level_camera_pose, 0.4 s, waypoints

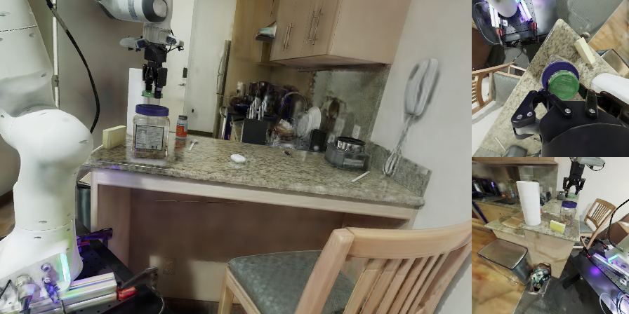R -274 130 1051, 0 100 0, -63 0 78, 71. Camera 344, 4 28 96, 99 -15 0
R431533513500600500437500578071

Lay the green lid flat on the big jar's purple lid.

R432537513500600500437500578031
